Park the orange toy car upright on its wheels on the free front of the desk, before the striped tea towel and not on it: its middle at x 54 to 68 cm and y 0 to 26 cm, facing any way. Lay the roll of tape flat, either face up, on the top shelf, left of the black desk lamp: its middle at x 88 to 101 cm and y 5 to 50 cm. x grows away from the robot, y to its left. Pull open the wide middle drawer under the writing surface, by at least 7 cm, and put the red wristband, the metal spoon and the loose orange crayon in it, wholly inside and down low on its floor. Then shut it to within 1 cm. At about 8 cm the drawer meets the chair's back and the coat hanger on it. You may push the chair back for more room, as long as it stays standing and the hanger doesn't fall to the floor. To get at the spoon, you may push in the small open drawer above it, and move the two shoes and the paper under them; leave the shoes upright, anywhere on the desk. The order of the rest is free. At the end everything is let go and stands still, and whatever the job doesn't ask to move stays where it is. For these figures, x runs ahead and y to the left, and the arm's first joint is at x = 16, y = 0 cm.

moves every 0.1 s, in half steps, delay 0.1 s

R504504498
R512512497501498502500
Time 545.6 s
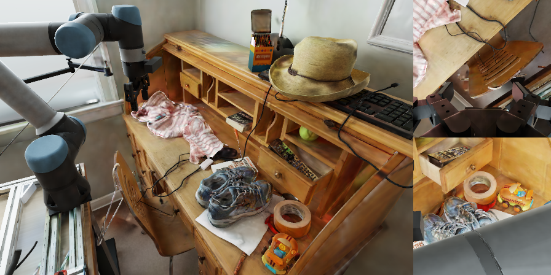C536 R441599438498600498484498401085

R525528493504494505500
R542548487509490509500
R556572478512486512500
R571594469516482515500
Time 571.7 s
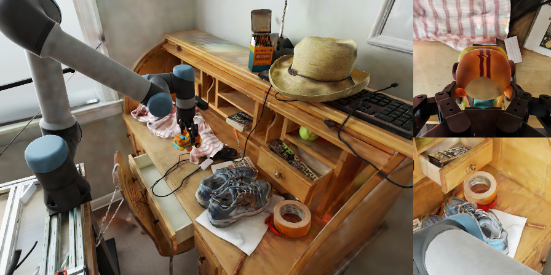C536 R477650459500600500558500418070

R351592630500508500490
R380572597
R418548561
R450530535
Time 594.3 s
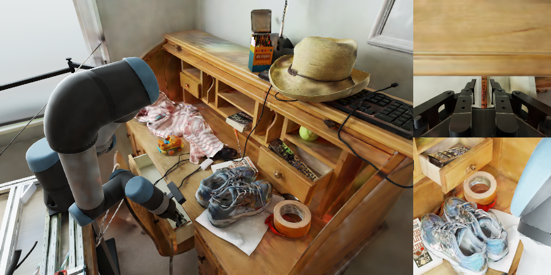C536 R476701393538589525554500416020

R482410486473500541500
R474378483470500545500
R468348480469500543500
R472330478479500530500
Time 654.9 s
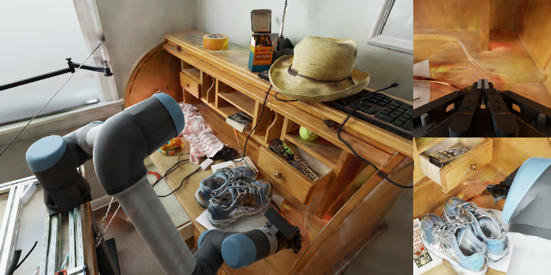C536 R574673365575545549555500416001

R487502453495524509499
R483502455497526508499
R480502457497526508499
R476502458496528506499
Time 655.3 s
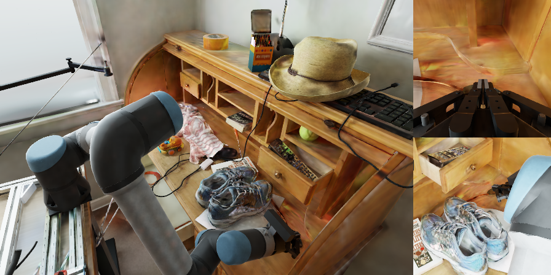C536 R573673360578548541546500411001

R472502460498530505499
R470502464498530505499
R466502465498530505499
R461502470500530504499
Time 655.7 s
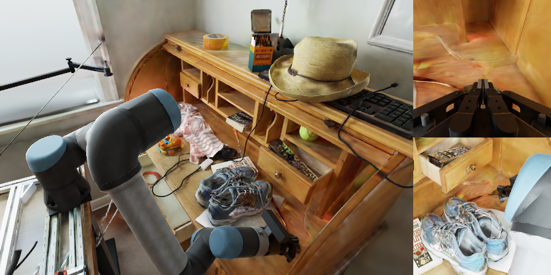C536 R570673356581550531536500407001

R459502475500530504499
R458502478500530504499
R458502480500528504499
R457502483502526504499
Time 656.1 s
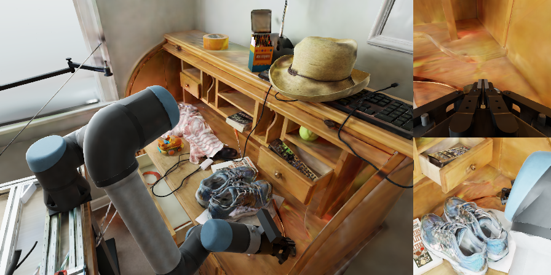C536 R566673353583551521524499403001

R456502487501524502499
R455502490501522502499
R456502492501520502499
R455502493501518502499
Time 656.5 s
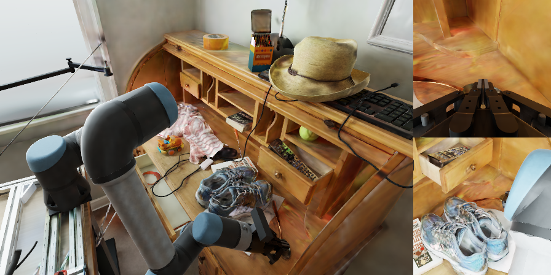C536 R562673351585552512514499401001

R455502493501518502499
R455502493501518502499
R455502493501518502499
R467482496499504507540
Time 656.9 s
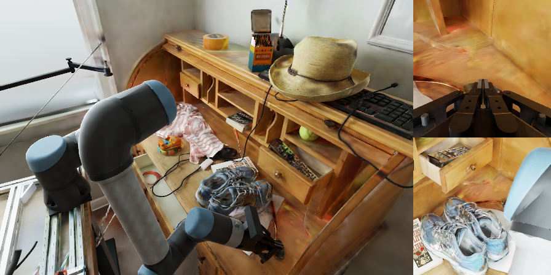C536 R557673350585552506507499400001

R479464497496492511540
R488462499491474518540
R496462500489460523540
R501468502486450527540
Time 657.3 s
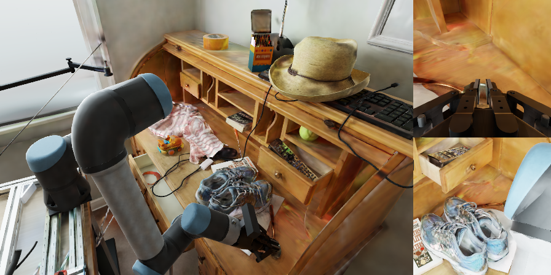C536 R554671350583556506509498400017

R503474501484444527538
R505476502482442528525
R505476502482440528521
R505476502482440528516
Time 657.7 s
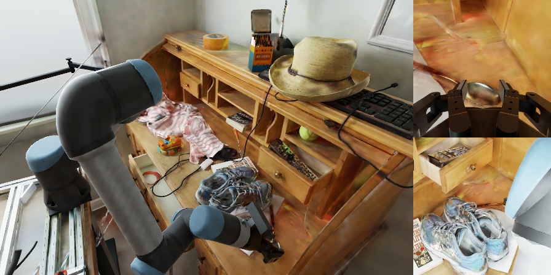C536 R554670350572566519531494405052

R505476502483440530505
R505474502485440529500
R505474502485440529500
R505474502485440529500
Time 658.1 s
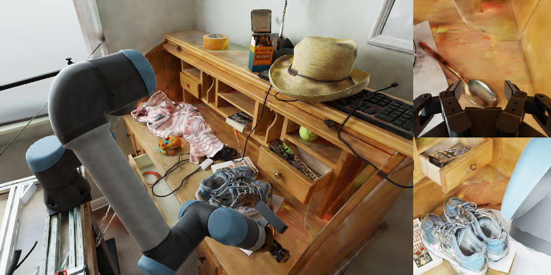C536 R555669350557576531554494416062

R505474502482440528500
R505474502482440528500
R505474502482440528500
R504478503488454521500
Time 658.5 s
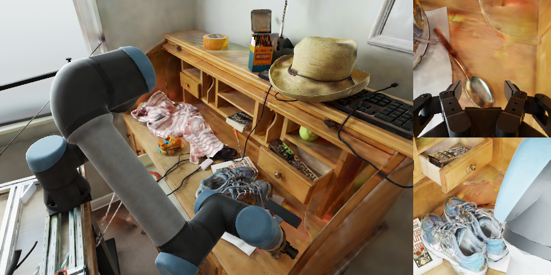C536 R556667350538585537573497432062

R501484502492468515500
R501490502495482509500
R501494502498490505500
R501496502
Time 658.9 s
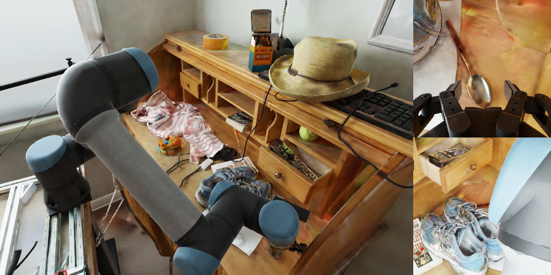C536 R556665351526589538583500444062

hold
hold
hold
hold
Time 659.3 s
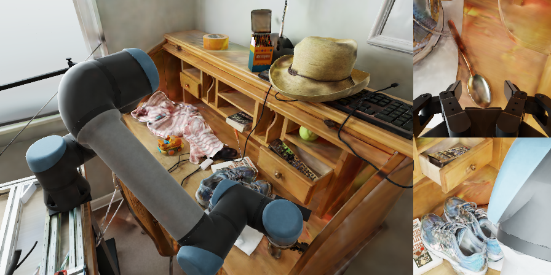C536 R556665351524589538584501446062

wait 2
R498512501
R497524504499496498500
R495536504
R494544505500492500500
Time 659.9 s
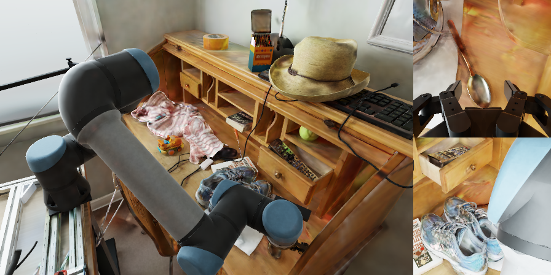C536 R556665351524589538584500446062

R493548508500492500500
R493550508500490500500
R493550508500490500500
R493544508500492500500
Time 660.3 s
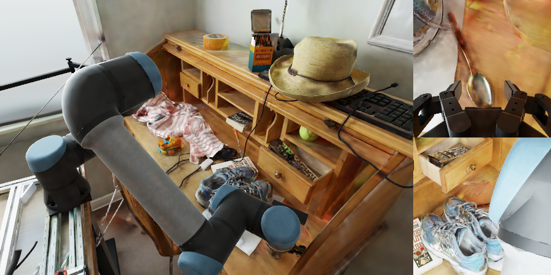C536 R556671351523589539586500449062

R494538505
R494528505501498502460
R495520504501498502460
R496512502501500502460
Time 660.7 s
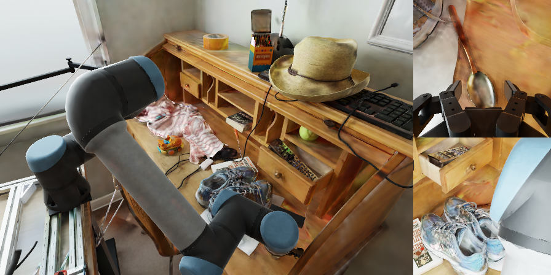C536 R555675352522589539587500451062

R496508502
R496506502500500500460
R498504501500500500460
R496504502500500500462
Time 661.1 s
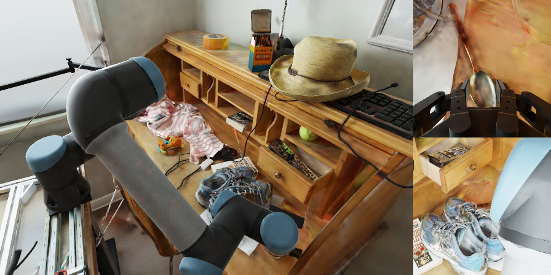C536 R555676352522589539587500452038

R496504502500500500462
R496504502501500502462
R496504502
R496504502
R496504502
R496504502
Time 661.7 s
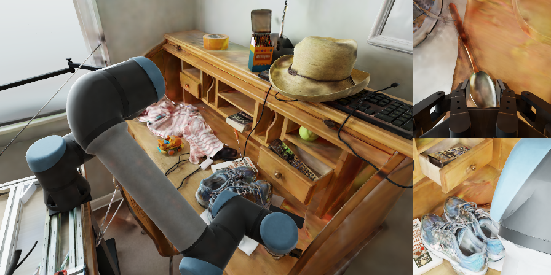C536 R555676352522589539587500452038

R480464490500516500490
R461424479500532500490
R432390468498540501490
R411366460497540504490
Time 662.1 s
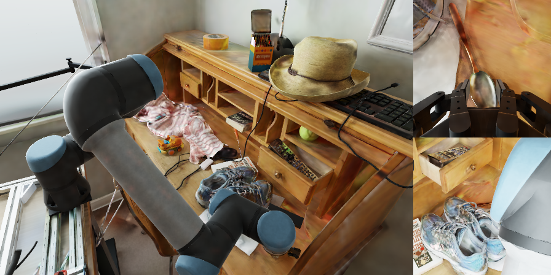C536 R553673351524589538585500447038

R392356458495538504490
R411386467495528504490
R404386466494526505490
R398384466494526505490
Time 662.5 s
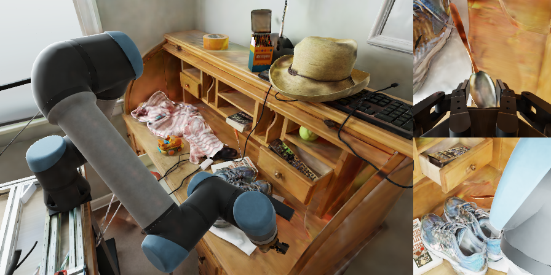C536 R542657347528590533576501435038

R387374462492528506490
R409398470494524505490
R399394474494524505490
R390392479492524506490
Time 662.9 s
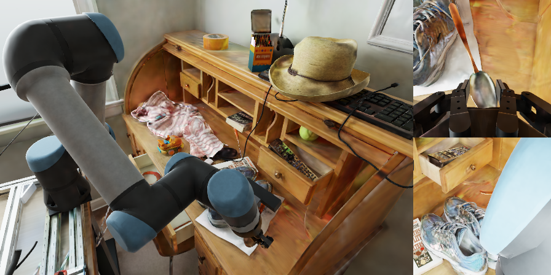C536 R531644343529592528568501427038

R371388490490522511490
R354384500487518515490
R383410504488512512490
R376414514489510514490
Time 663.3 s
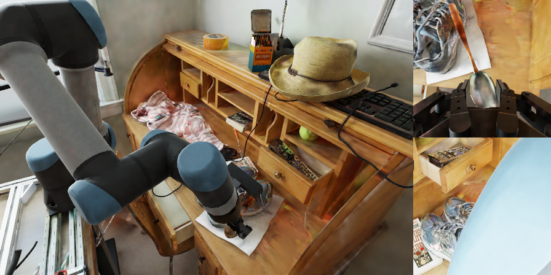C536 R517632341527594522562501421038

R371414521488510517490
R357408525486510518490
R344400529485510520490
R376422523488508517490
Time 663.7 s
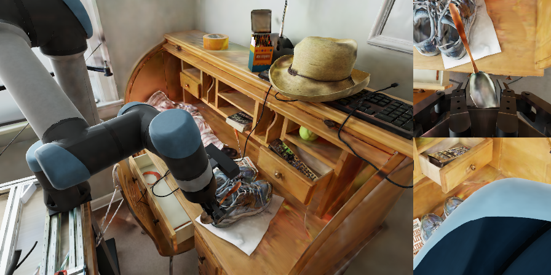C536 R502621344521596516559501419038

R372420525488508517490
R369418526486508518490
R395434521489506514490
R423452514492506511490
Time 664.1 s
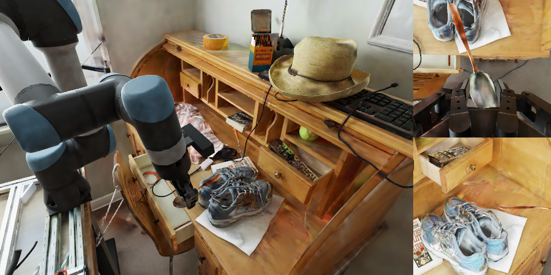C536 R486611347515598511556501417038

R453472509495504504490
R476486505
R487492501
R492496502
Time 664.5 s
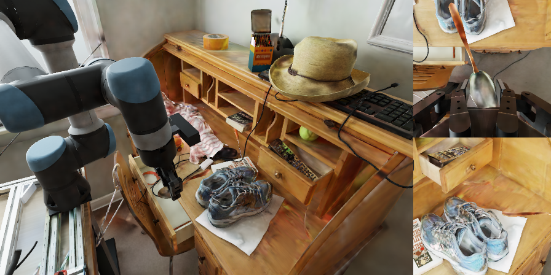C536 R479607348512599508555500416038

R496498500
hold
hold
hold
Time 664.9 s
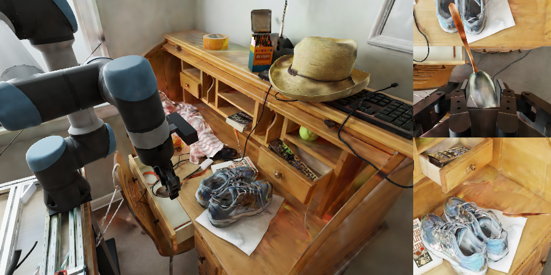C536 R478607348512599508554500416038

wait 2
R494512505499500503490
R472544520496500511490
R440588542491500519490
R405632565485500529490
R369666584479500534490
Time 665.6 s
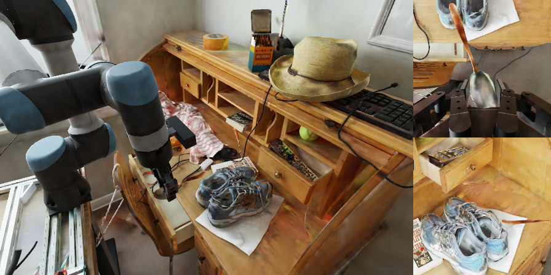C536 R475611350508599506554501416038

R343684594474498539490
R372644576479498530490
R368636571479498530490
R378616564481498525490
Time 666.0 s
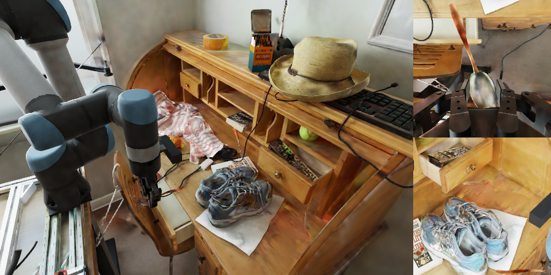C536 R459631360494600497554501416038

R396594551483498521490
R425566538489500514490
R453540522494500510490
R475520512495500504490
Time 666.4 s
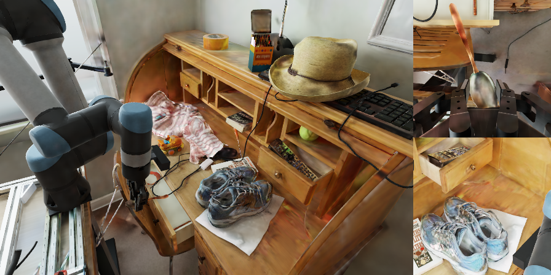C536 R447643366485598491554500416038

R488510508
R495504504
hold
hold
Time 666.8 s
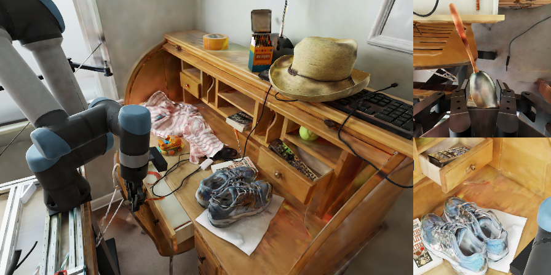C536 R444645367483598489554500416038

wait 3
R505510502
R511520506
R515530508
R517538512
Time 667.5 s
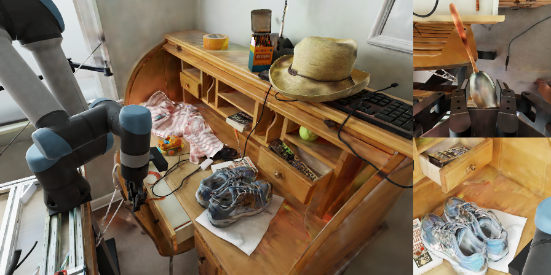C536 R445646368484598489554499416038

R519542513
R519544513
R520546515
R520546515
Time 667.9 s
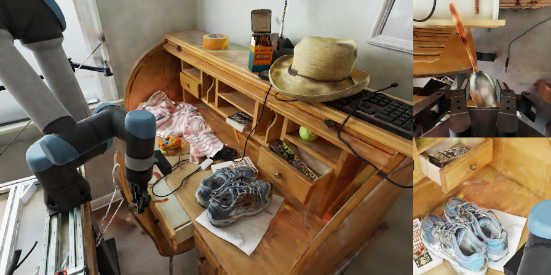C536 R447650369484598488554499416038

R515536513
R515536513
R516536515504500498490
R517540516
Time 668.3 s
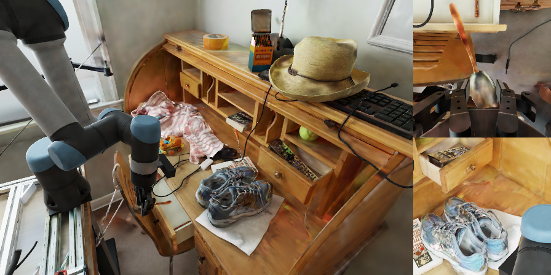C536 R449655370484598488554499416038

R518542520
R519544522
R519544522
R519544522
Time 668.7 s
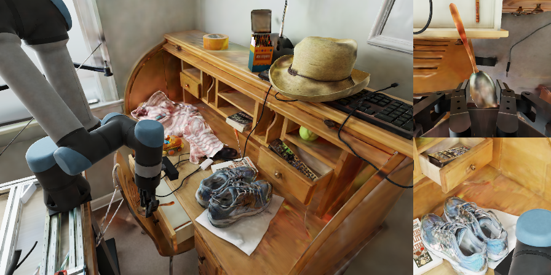C536 R451659372484598489555499416038

R519544522502500499490
R515536517
R516536519504500498490
R516534519
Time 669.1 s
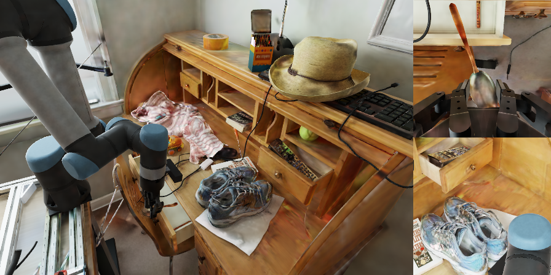C536 R454664375485598489555499416038

R519536522505500496490
R520538524505500496490
R523540525505500496490
R523540525505500496490
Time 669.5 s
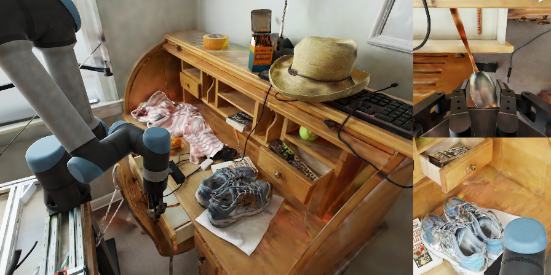C536 R456668377486599491555500416038

R523542525505500496490
R523542525505500496490
R518534520
R518532520505500496490
